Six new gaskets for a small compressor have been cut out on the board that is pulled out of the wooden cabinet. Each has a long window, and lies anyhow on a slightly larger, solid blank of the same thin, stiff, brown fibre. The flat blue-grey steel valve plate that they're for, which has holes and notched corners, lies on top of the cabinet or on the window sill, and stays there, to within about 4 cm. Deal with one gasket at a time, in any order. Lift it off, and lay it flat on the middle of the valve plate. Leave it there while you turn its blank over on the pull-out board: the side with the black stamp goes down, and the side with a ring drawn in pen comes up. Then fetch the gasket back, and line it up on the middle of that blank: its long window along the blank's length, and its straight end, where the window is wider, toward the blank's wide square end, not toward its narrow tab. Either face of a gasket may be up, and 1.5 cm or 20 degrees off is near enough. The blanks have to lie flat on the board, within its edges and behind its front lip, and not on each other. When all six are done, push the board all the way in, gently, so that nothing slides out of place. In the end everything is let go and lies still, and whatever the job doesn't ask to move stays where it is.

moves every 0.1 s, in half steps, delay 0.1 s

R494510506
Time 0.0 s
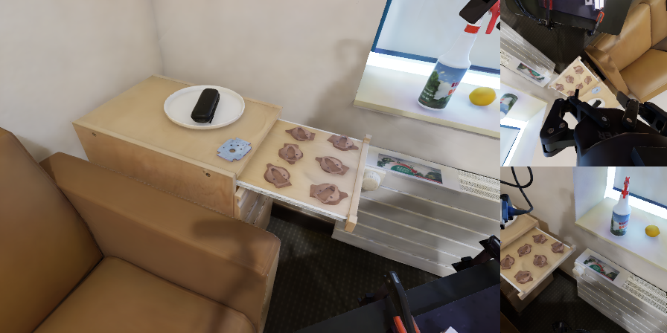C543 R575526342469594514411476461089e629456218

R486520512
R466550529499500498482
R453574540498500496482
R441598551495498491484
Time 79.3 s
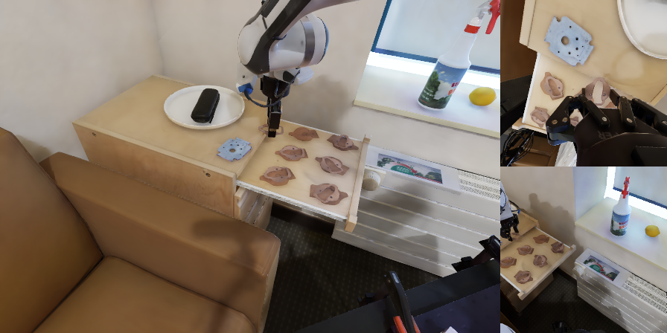C543 R527618419501600502502498600062e564490325

R609514565500490500490
R591528556500490500490
R573538545500492500490
R540544529
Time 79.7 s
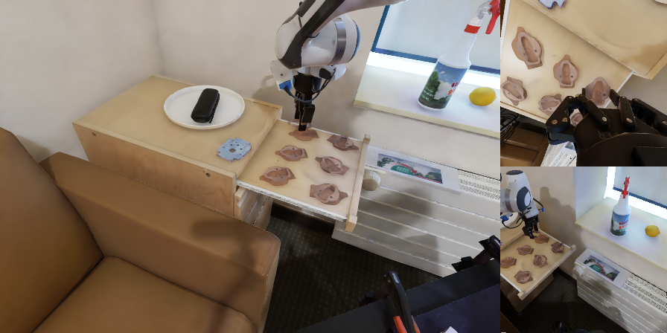C543 R549622431501600502495498600062e573494333

R521542518
R501530506
R497520504
R499514503
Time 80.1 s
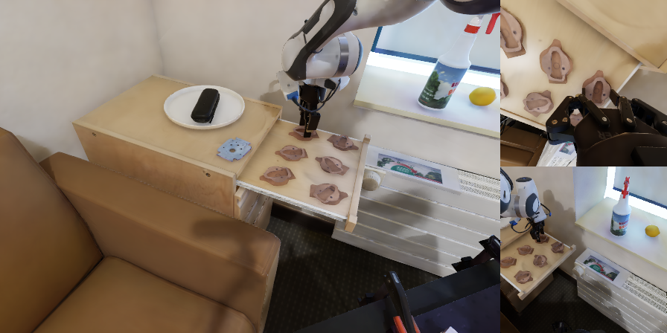C543 R553631434501600502493498600062e575501336

R501512502
R498506501500498500514
R498498501500498500509
R498496501500500500509
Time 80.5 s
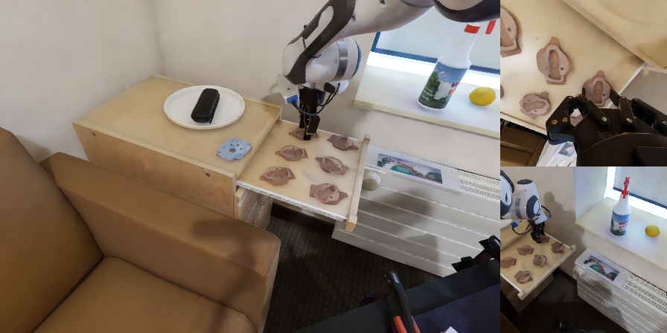C543 R553632434501600502493498600068e575502336

hold
hold
hold
hold
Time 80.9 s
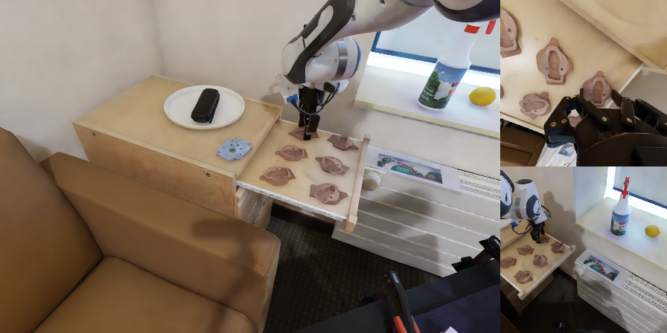C543 R553632434501600502493498600070e575501336

R502484499500498500500
R504472498
R523462492498478501500
R543464487498456501500
R566480479499438503500
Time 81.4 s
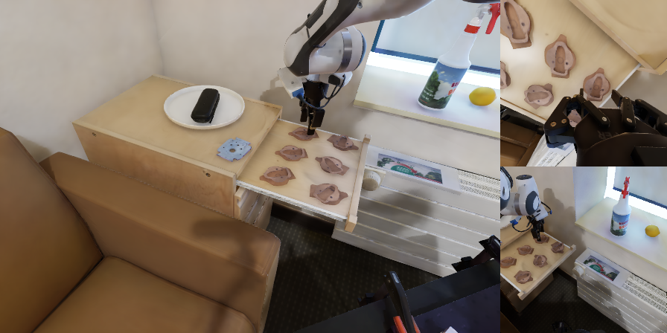C543 R556626433501600501481499598070e577497336

R576494476501424502500
R578506472501420502500
R575506474501422502500
R563504478499434503500
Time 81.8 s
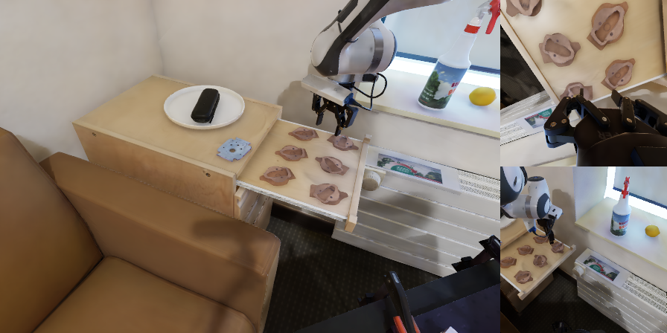C543 R574625428500600501426499567070e588488336

R554508483499446503500
R535514488501470502500
R523518492501488502500
R507510496
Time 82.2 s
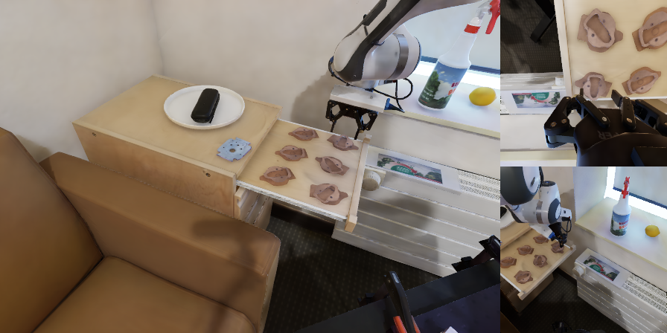C543 R583627425498600500411499546070e595485337

hold
hold
hold
hold
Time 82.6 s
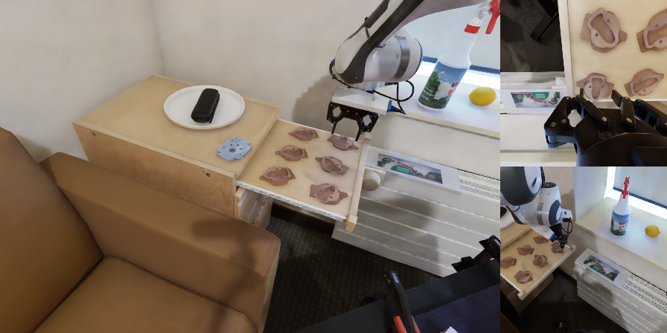C543 R583628425498600500411498546070e595486337

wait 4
R498508501
R498516501
R498520501
R499518503
R499512503
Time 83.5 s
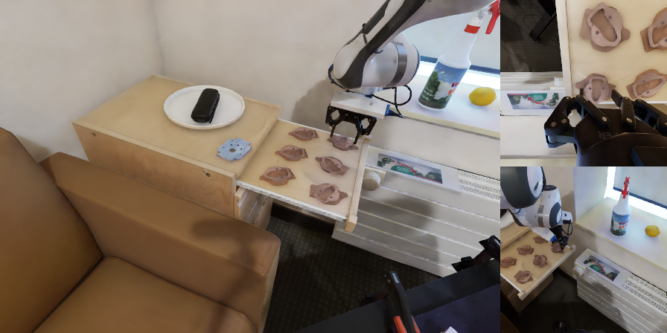C543 R583631425498600500411498545070e595488338

R500512500
R500508500
hold
R498500501502502499474
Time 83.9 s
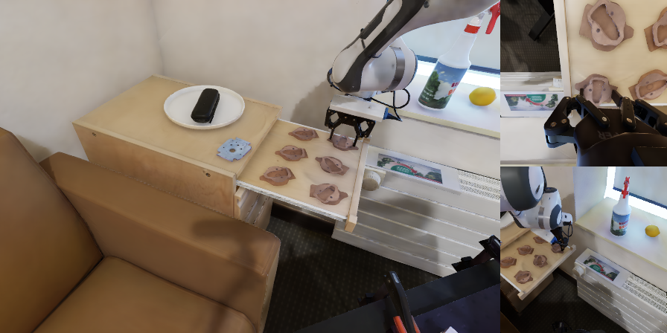C543 R583633425498600500411498545070e595490339

R500502500500502500474
R499502498499500498477
R501504497499500498483
R501504497499500498483
